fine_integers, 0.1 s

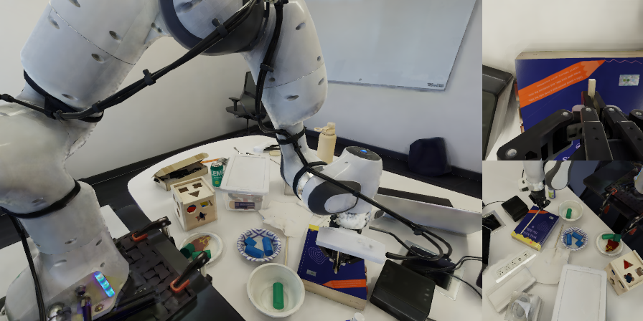R 486 -328 99, 0 0 -100, -34 94 0, 6. Camera -11 -472 650, 63 64 -44, 71 -71 -2
48613,-32775,9905,-5410,30935,64,555

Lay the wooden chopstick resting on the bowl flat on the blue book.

48970,-33169,9189,-5581,30957,90,16
